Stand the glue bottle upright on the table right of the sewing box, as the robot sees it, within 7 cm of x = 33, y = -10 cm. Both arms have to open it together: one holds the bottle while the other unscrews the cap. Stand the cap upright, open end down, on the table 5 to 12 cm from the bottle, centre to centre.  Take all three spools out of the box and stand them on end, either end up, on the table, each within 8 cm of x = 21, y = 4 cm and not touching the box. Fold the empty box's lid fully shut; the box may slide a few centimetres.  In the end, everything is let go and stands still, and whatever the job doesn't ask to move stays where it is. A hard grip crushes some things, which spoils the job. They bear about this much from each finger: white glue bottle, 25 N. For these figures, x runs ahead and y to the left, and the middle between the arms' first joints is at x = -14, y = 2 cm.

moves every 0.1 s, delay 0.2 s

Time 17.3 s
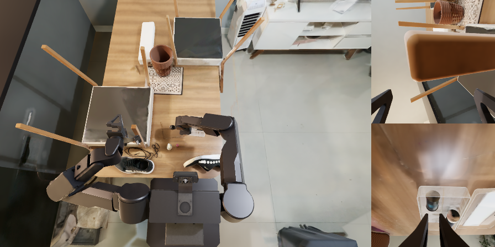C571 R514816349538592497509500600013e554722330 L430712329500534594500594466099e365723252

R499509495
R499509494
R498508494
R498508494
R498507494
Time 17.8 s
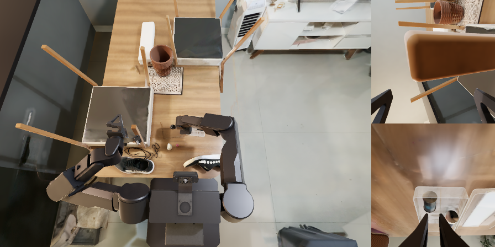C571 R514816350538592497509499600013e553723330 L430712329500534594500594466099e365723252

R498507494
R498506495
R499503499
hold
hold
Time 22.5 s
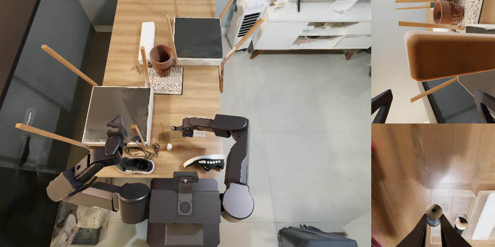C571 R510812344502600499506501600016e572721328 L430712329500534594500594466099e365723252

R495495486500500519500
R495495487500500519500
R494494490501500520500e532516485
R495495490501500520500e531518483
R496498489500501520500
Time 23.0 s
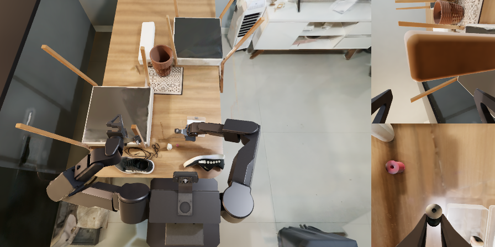C571 R507812338469595501503500600016e586726323 L430712329500534594500594466099e365723252

R496498491501500519500
R496497493501500519500
R497498493501500519500
R497500493501501519500
R498500494500501519500
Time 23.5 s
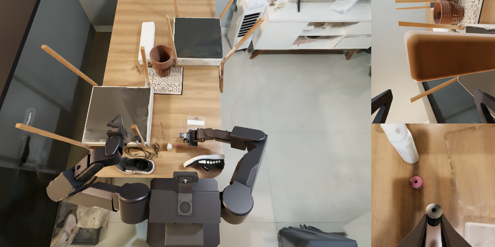C571 R503814331437578500501500600016e596736315 L430712329500534594500594466099e365723252

R499502495501501518500
R500504500502502517500e511521483
R503511505501503511500e506519487
R505516509500504504500
R505512513
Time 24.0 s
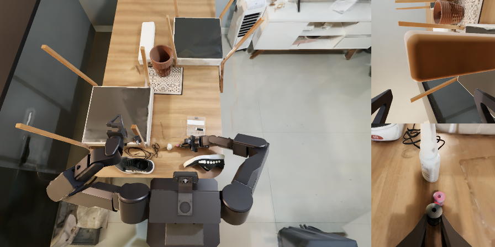C571 R500817323416555499499501600016e601744309 L430712329500534594500594466099e365723252

R502506512
R499501508
R497499506
R497499506501500500517
R497499506501500500517
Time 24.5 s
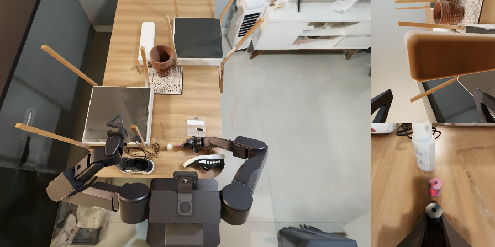C571 R502821325416554501501500600016e601748307 L430712329500534594500594466099e365723252

R497498507501500501511
R497496507
R497497506
R498497505
R504488504
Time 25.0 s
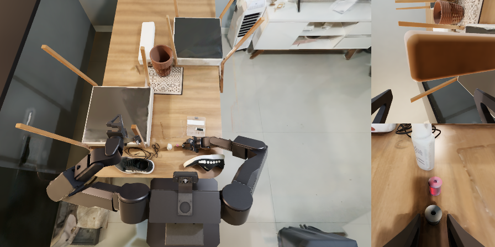C571 R502822325416554500501501600031e601748307 L430712329500534594500594466099e365723252

R511480504501500499500
R518477510500501492500
R524476519500502485500
R522478525502502483500
R518481521501501483500e504476508
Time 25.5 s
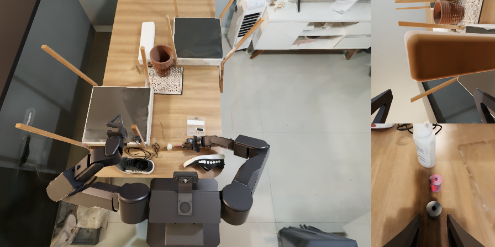C571 R506819328425566500501501600031e602743309 L430712329500534594500594466099e365723252

R518486517499501482500
R516487517499501483500
R514484522501501483500
R511487520501500482500
R509492515499500482500
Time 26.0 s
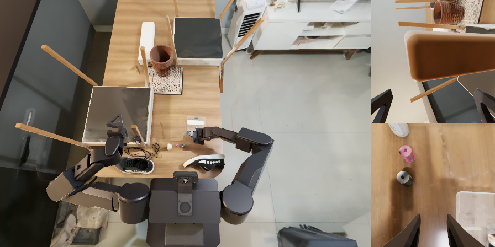C571 R516814337452588501504501600031e601733314 L430712329500534594500594466099e365723252

R512495517499501481500
R513495520500502481495
R513495519500502481495e482491511
R512497518500501481492e481493510
R511497517500502482495
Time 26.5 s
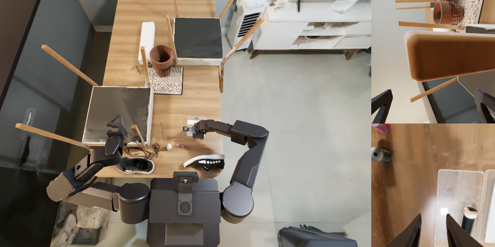C571 R523813343487599499505501600026e592726321 L430712329500534594500594466099e365723252

R510495519500502482494
R512495519500501482500
R508497514500501489500
R508497512500502491500
R511497510500502489500
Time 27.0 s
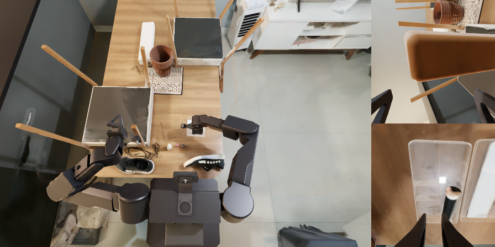C571 R528813350516599498507501600018e581723325 L430712329500534594500594466099e365723252

R508496512500501489500e476484509
R503495509500501493500e479483508
R505496511502500494495
R506501507500501495495
R508504505499501494500
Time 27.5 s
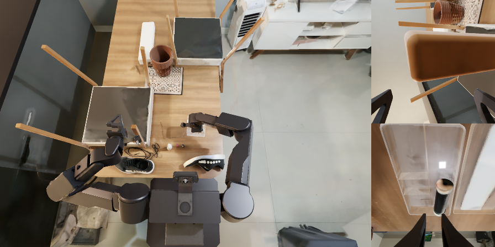C571 R530813353531595498507500600016e572721328 L430712329500534594500594466099e365723252

R504505504499502495500
R503504502499501497500
R503503500
R503503497
R502503497
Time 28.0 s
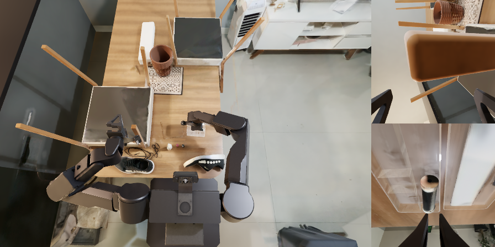C571 R532814356538592498508499600013e568721329 L430712329500534594500594466099e365723252

R501503497e498497501
R501502497
hold
R498498500
R498498500
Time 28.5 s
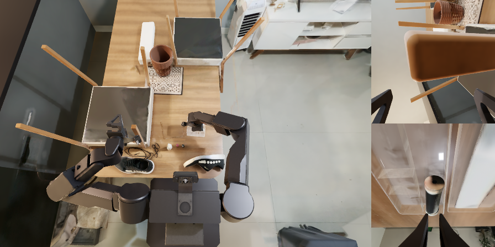C571 R533815355539592496508500600013e568721329 L430712329500534594500594466099e365723252

R499499500
R499498501
R499498501
R500498501
R500498502
R500499502
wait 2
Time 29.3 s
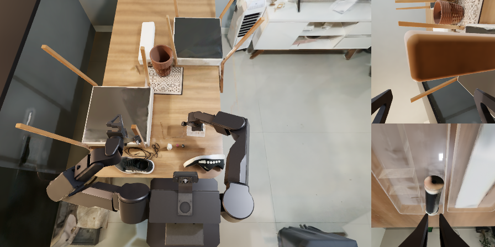C571 R533815355539592496508500600013e568720329 L430712329500534594500594466099e365723252

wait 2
R499502499500499500500
R497504497500497500500
R497504498
R499505498
R501507499
R502509499
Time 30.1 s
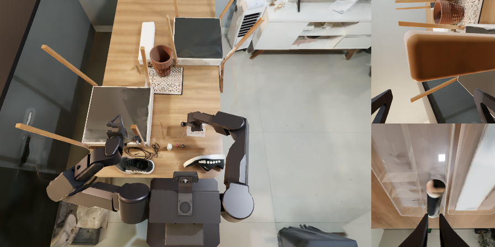C571 R531815355538593497507501600013e567720329 L430712329500534594500594466099e365723252

R502509499
R502508499
R503509496
R502509496
R502509495
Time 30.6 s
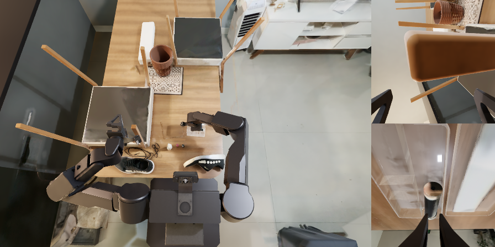C571 R531816356538593498506500600013e566721329 L430712329500534594500594466099e365723252

R502508495
R502508495
R502508495
R502508495
R501507496
R501503499
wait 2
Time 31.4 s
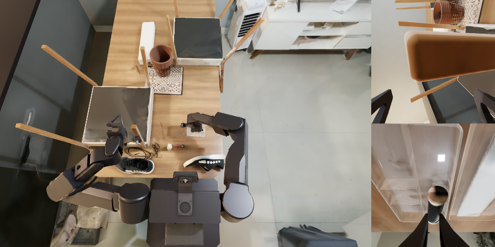C571 R532817355538592498506500600013e566722329 L430712329500534594500594466099e365723252

hold
R500501499500500500508
R500501499500500500508
R500500499500500500505
hold
hold
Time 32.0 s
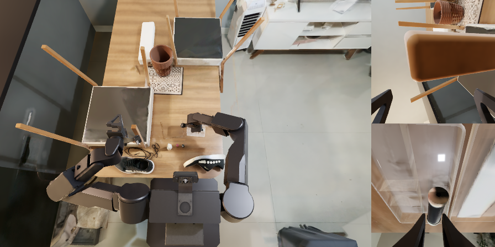C571 R532818354538592497506500600020e566722329 L430712329500534594500594466099e365723252

hold
R500501501
R501503501
R500505500
R501506500
R500506500
R500505500
R500503500
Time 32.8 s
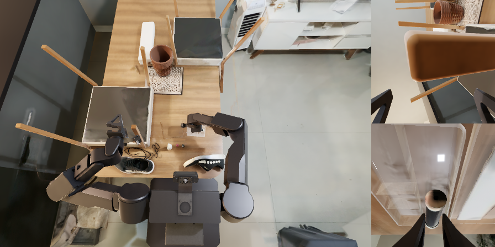C571 R532819355538592498506500600020e566723329 L430712329500534594500594466099e365723252

R500503499
R500502499500500500495
R500502499500500500495
R500502499500500500492
R500502499500500500495
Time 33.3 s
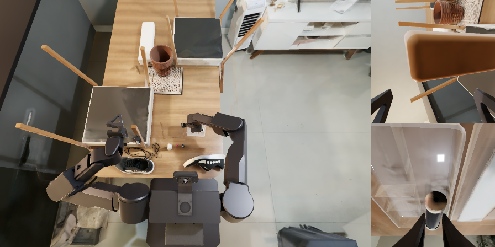C571 R532820355538592498506500600019e566723329 L430712329500534594500594466099e365723252

R500502498500500500495
R500502498500500500506
R500502498
R500502498
R500502498
R500502498
R500502499
R500502498
R500502498
R500502498
R501502498
R500502498
R501502499
R501502499
R500502498
R500500500
R500498502
R500495503
R500492504
R500488504
R500484505
R500479506
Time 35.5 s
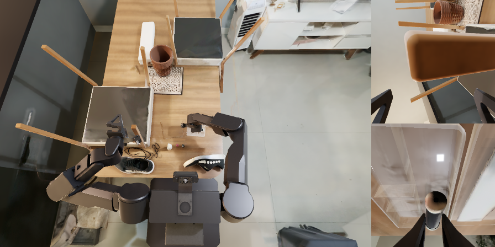C571 R532820355539592498505499600019e566723329 L430712329500534594500594466099e365723252

R499475506
R497470507501501509500
R498468506502501518500
R499472500502502521500
R497478496502502521500
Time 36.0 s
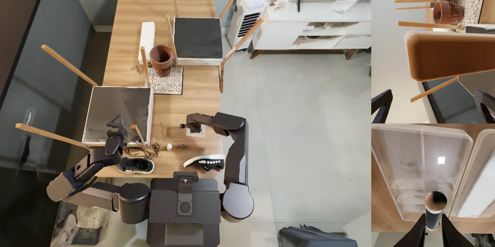C571 R529815352529596497504502600019e570721328 L430712329500534594500594466099e365723252

R490482492502500521500
R490483490502500521500
R493485490502501521500e540505484
R494489487501501521500e539510482
R493492485500501521500
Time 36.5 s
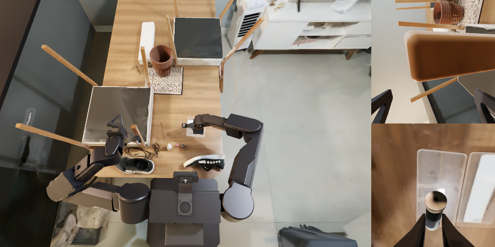C571 R525809348493600500503501600019e587719324 L430712329500534594500594466099e365723252

R493490488501501521500
R493490490502501521500
R496492490501501520500
R496495489501501520500
R496495492501501520500
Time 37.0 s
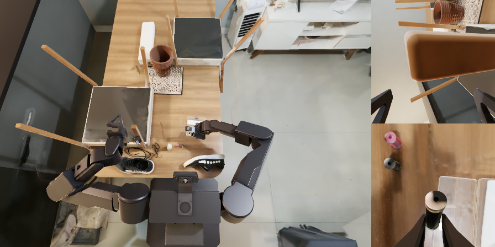C571 R519809339457590500502501600019e601726316 L430712329500534594500594466099e365723252

R497496492501501520500
R497497494502502519500e519519480
R498497493501502519500e517521479
R497497493500502520500
R499499496501502519500
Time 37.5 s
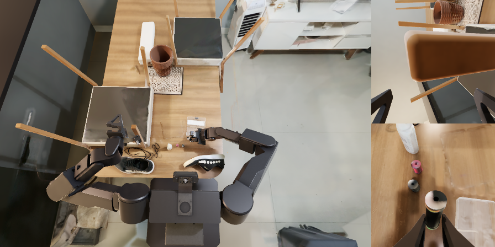C571 R513810331427568499500501600019e607736308 L430712329500534594500594466099e365723252

R500501500502503519500
R505510505501504511500
R509517508501504503500
R507513513502503500500
R505508512
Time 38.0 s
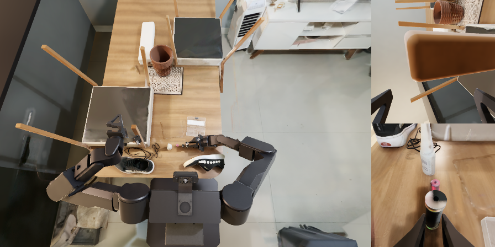C571 R511814325411546499499501600019e609745303 L430712329500534594500594466099e365723252

R501502510
R499498509
R501498508501501500514
R501498508501501500514
R501497508501501499509
